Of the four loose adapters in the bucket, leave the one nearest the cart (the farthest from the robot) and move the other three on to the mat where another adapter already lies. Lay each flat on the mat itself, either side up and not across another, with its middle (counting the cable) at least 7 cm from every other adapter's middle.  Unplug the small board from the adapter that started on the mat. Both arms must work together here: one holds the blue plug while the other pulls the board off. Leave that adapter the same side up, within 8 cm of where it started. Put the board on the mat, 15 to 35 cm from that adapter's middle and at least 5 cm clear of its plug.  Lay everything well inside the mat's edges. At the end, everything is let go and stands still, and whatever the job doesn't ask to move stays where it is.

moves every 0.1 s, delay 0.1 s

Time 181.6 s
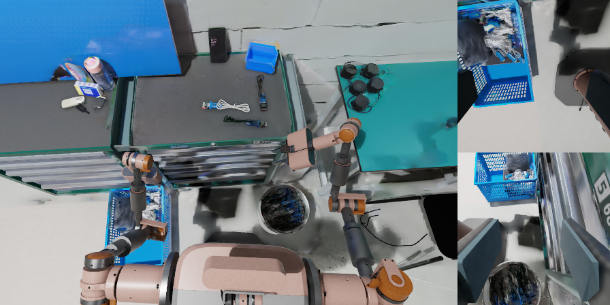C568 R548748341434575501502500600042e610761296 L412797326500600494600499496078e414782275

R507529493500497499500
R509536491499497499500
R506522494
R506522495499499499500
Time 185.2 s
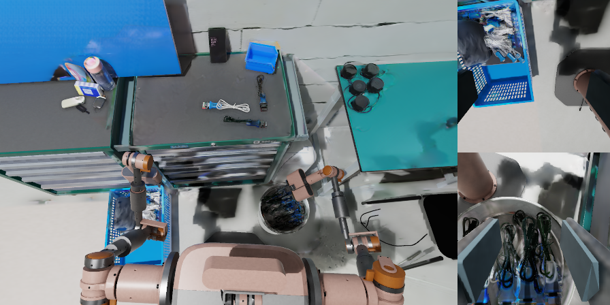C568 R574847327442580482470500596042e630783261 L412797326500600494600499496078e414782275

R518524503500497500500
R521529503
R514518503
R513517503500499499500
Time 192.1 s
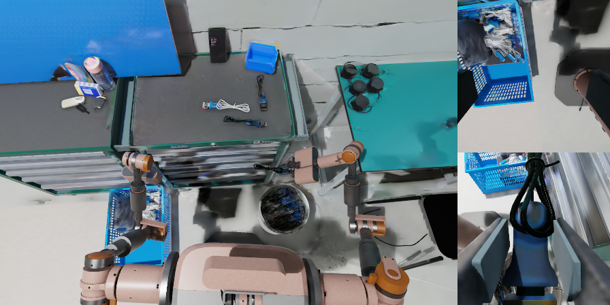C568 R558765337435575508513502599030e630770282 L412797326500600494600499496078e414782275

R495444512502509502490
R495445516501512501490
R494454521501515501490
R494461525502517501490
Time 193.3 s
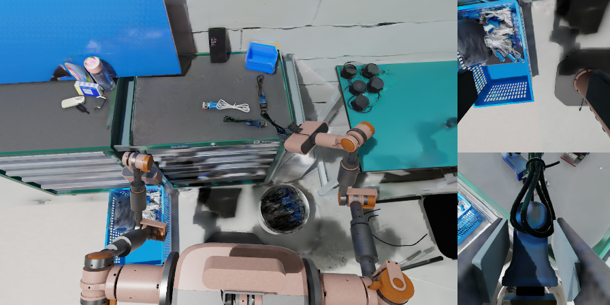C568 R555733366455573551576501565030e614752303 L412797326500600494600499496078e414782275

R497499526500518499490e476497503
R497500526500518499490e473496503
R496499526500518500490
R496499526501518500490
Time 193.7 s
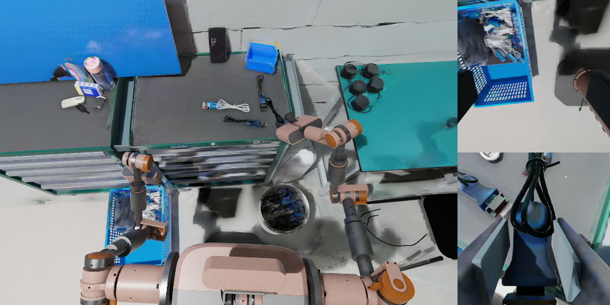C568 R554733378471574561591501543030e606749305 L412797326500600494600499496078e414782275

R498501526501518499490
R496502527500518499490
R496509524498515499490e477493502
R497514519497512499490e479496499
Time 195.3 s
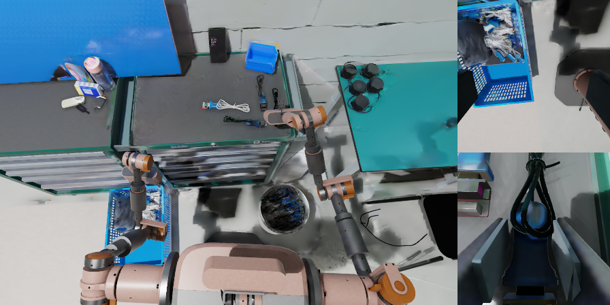C568 R554746395496580560600500507030e595745307 L412797326500600494600499496078e414782275

hold
hold
hold
R500500500500500500516 L501494501501501500482
R500499500500500500516 L502488501502501499482
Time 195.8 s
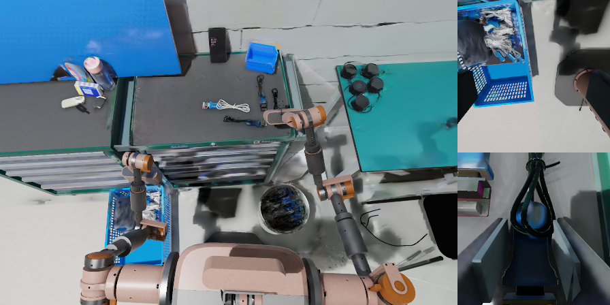C568 R554746395496580560600500507035e594745307 L412797326500600494600500496067e414782276

R500499500500500500510 L502486501502501499494
L502486502502502499500
L502485502502502499500
L503485502502502499500e494495508
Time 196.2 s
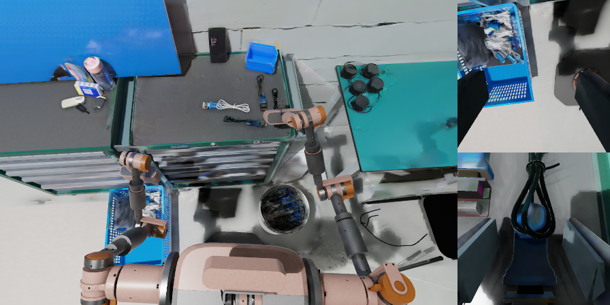C568 R554746395496580560600500507046e594745307 L413791326502600496600498493062e414780279

L503486502503502499500e493495508
L501489502
R500496499501500500500 L501488501502502500500
R501492498502500500500 L502486501501504499500
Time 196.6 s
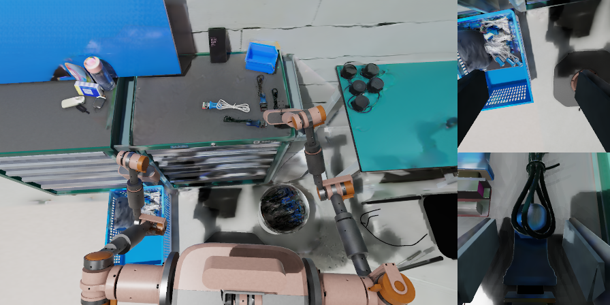C568 R553745395496580560600500508046e594745307 L414786327503600499600497491062e413779282

R501490497 L502485502501504499500
R500490497502500501500 L502486502502504499500
R500490497 L502486502502504499500
R501490497502500500500 L502485502502504499500e494492511
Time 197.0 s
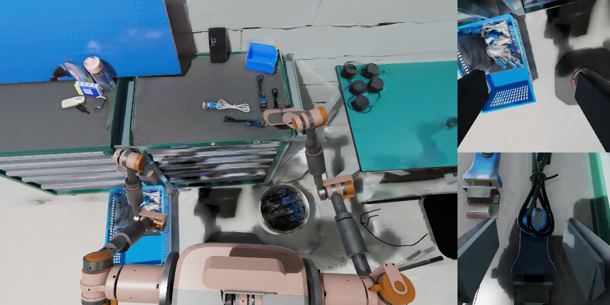C568 R553741393495578562600500508046e594745307 L414780327504600501599496484062e413776286

R501490498 L502485502502504500500e494492511
R500492498502500500500 L500489501501503500500
R500491497 L501489502501504499500
R501488497502500500500 L501487502500506499500
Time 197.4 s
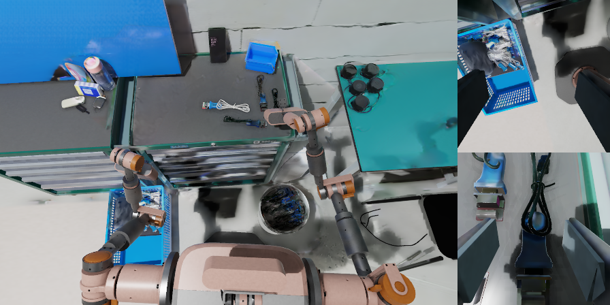C568 R553737392495577564600500508046e594744308 L415775328505600502598495479062e413773290

R501486497503500500500 L501485502500507500500
R501486496503500501500e496499499 L501485502501507500500
R501486496503500501500e495499499 L502485502501508499500
R500490497 L501490502501505499500e484493507
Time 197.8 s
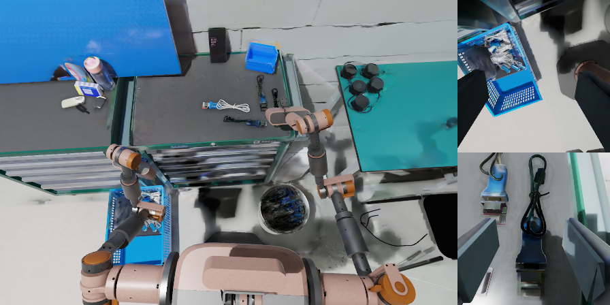C568 R554731391495573568600500507046e594743308 L416769328507600502595494469062e411769294

R499496499 L499490501500507500500
L500487501500509500500
L500485502500510500500
L500485502500510500500
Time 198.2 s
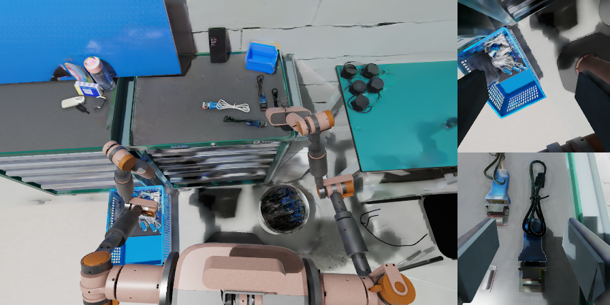C568 R554730391495573568600500508046e594743308 L416764328508600501591494458062e404765298

L500486502500511500500
L499485502500511500500
L499485502500511500500e482484510
L500489501500508500500e482487506
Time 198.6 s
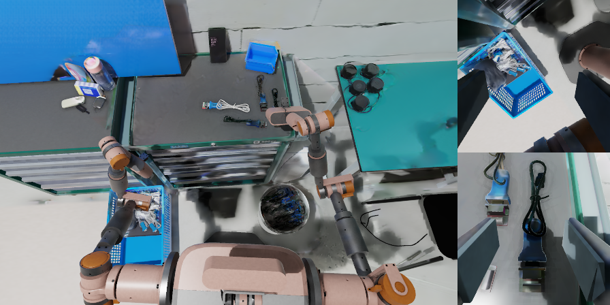C568 R554730391495573568600500508046e594743308 L416758329508600500583493444062e398760302

L500490501499509500500
L499488502499511500500
L500487502500510500500e483484507
L501490501500508500500e477484504
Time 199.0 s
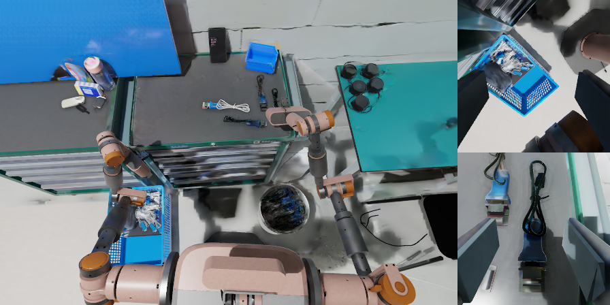C568 R554730391495573568600500508046e594743308 L417753329508600498574493433062e394755305

L499491501499508500500
L499491501499507500500
L500491501500506500500e480484503
L500492501500506500500e473482501
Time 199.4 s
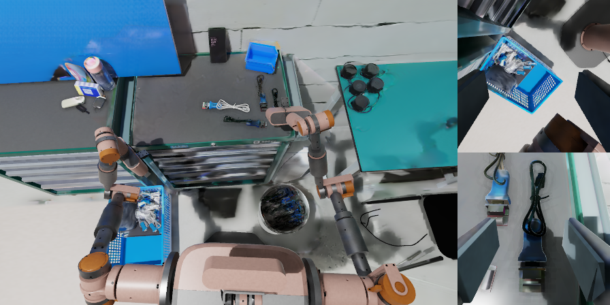C568 R554730391495573568600500508046e594743308 L417750330508600496567492426062e388749307

L497493501500506501500
L499494501500505501500
L500495501499503500500e479485499
L500496500499503500500e472482497
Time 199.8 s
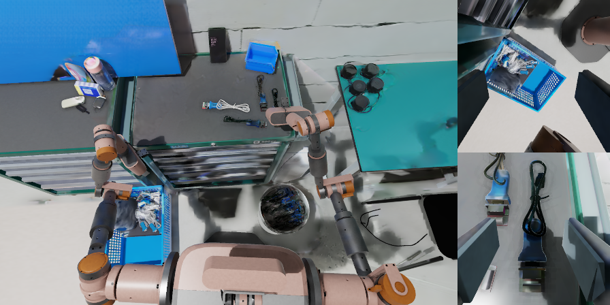C568 R554730391495573568600500508046e594743308 L417747330507600495561492421062e381744308

L498496500500503501500
L499496501500503500500
L500496501500503500500e480484497
L500496500500503500500e476481496
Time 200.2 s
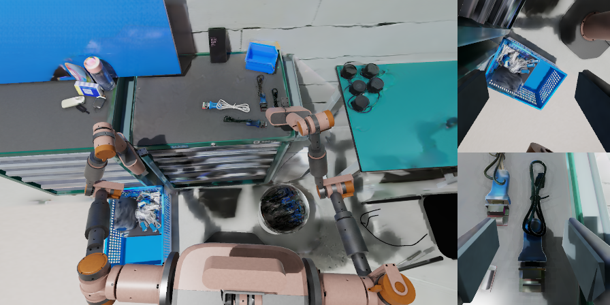C568 R554730391495573568600500508046e594743308 L417746330507600495558491419062e374739308

L498497500
L499497500500502500500
L500498500e489489498
L500498500500502500500e487487498
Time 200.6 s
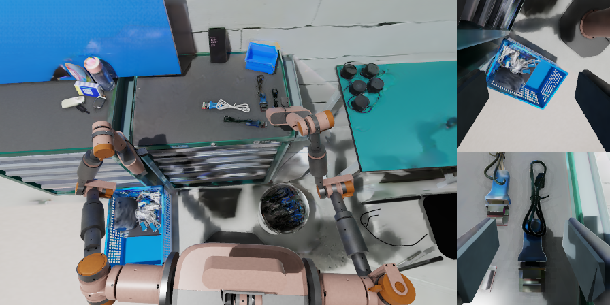C568 R554730391495573568600500508046e594743308 L417745330507600494555491417062e369734307

L499497500500502500500
L499497501499502500500
L500497501500502500500
L500497500500502500500e494492500
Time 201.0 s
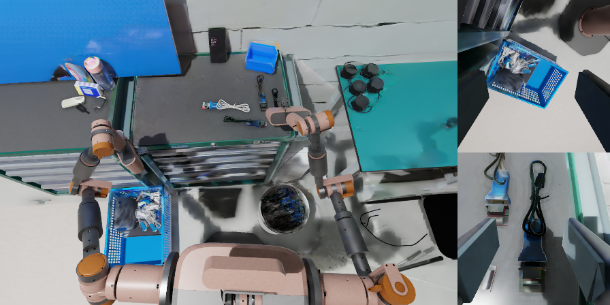C568 R554730391495573568600500508046e594743308 L416744330507600494553491416062e366731307

L500498500500502500500e493491499
L499498500500502500500
L500497500500502500500
L500498501
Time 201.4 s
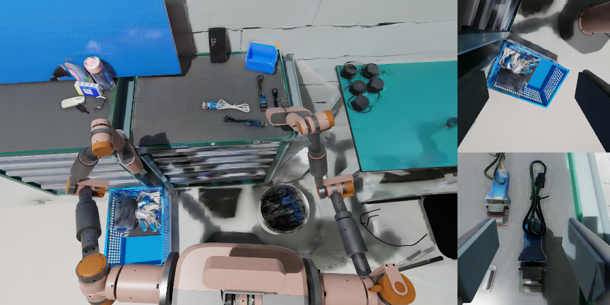C568 R554730391495573568600500508046e594743308 L416743330507600494550491414062e365729307

hold
hold
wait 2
L502499503e502500502
L508497511501501497500e507499505
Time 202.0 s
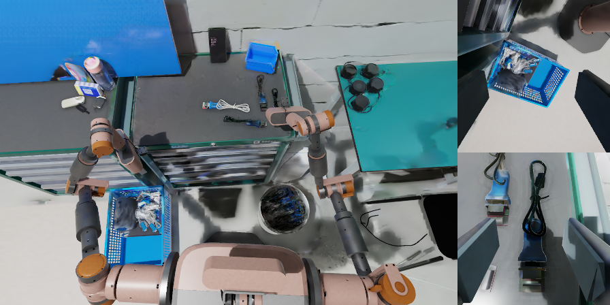C568 R554730391495573568600500508046e594743308 L417742331507600493550491414062e366729308

L516494523502502494500e512499509
L523490535503502491500e519498513
L528487544505503489500e525498516
L532484552506503488500e530496518
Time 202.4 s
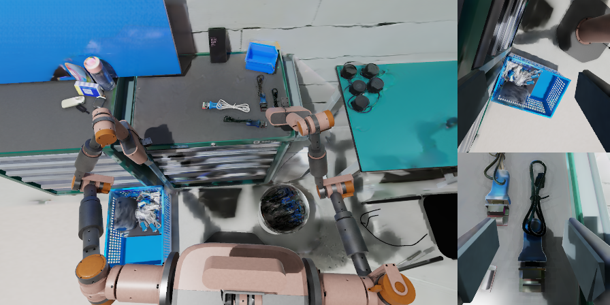C568 R554730391495573568600500508046e594743308 L425739344518598497544490411062e373728312

L536482557507504487500e535494520
L538482561507505487500e540492520
L538484562507505489500e543489520
L540486561508506491500e546486519
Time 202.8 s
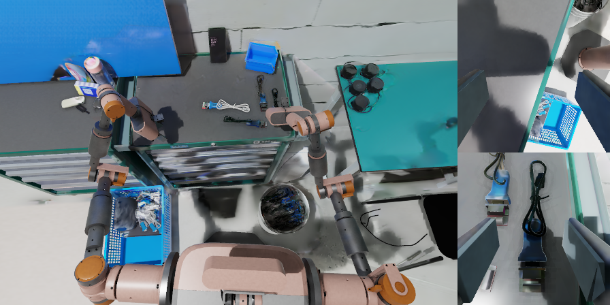C568 R554730391495573568600500508046e594743308 L441732368535594505535492407062e389725319

L541489557508508492500e548485517
L541494551508509495500e548483514
L541499545507509497500e548481511
L542503538506510499500e548480509
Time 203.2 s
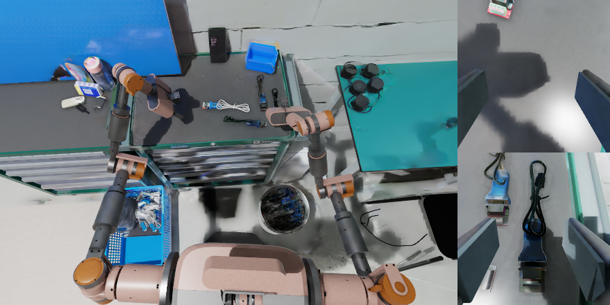C568 R554730391495573568600500508046e594743308 L458729390544589511521502402062e408718324

L540507531506511501500e546479506
L538509523505512503500e541480503
L536511516504511504500e537481501
L531511510504510504500e532485499
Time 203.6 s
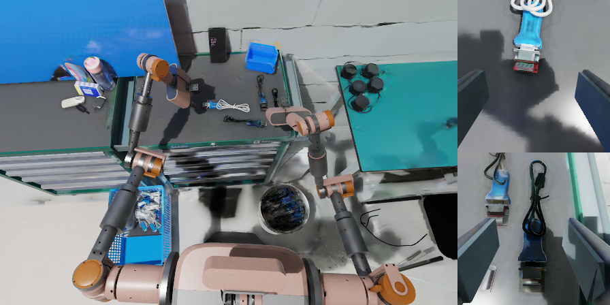C568 R554730391495573568600500508046e594743308 L473733401542590511503511401062e424711326

L526510506503509504500e526487498
L519508503502507503500e519489499
L512505501501504502500e512493499
L505502500e505496500
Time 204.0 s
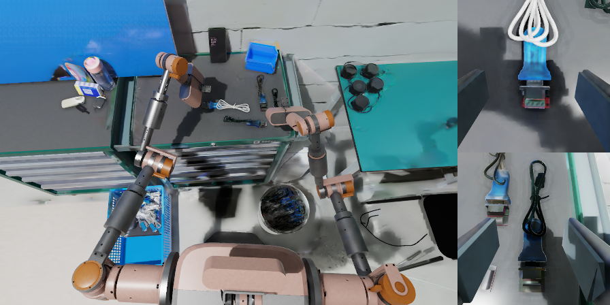C568 R554730391495573568600500508046e594743308 L481737402539591511492515401062e433707325

hold
hold
hold
hold
L503504500499500500477
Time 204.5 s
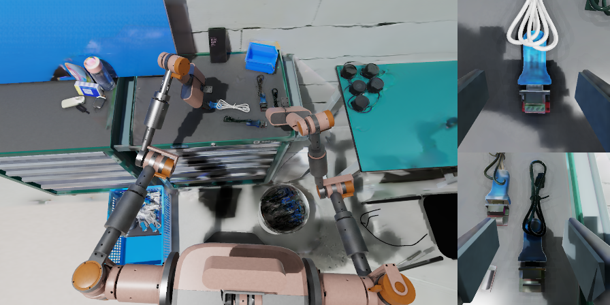C568 R554730391495573568600500508046e594743308 L481737402539591511492515401062e434707325

L506507500499500500477
L506508500499499500492
L505507500e491500502
L505507500e489499502
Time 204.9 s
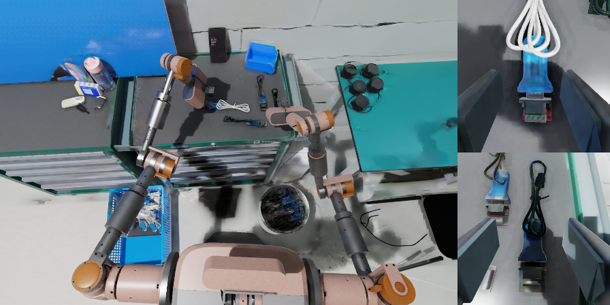C568 R554730391495573568600500508046e594743308 L484739402540591510493514401040e434707325

L503507501
L502507501
L503505500
L503505500499500501500e493496502
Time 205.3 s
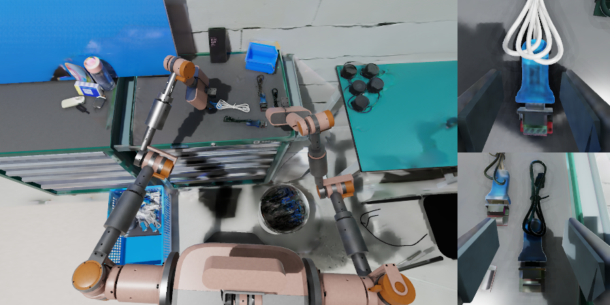C568 R554730391495573568600500508046e594743308 L485741403539591510493514401040e432707325

L503504500e491495502
L500504500
L500503501
L501503500
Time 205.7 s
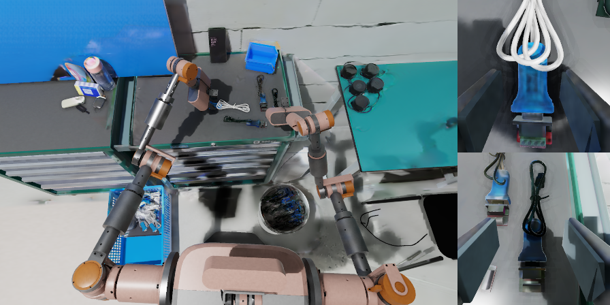C568 R554730391495573568600500508046e594743308 L486743403538592509492513401040e430706326

L501504500
L502503500e493499501
L502503500e492498501
L499503501
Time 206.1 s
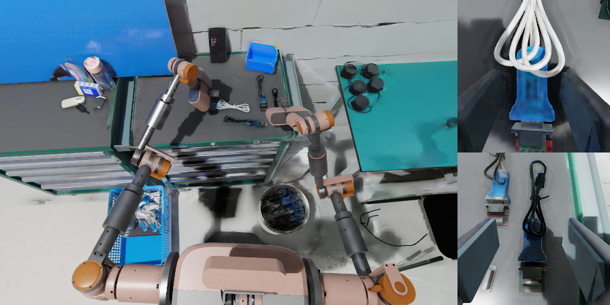C568 R554730391495573568600500508046e594743308 L487745402538592509492513401040e429706326

L500503500
L501502500
L501502500
L501502500
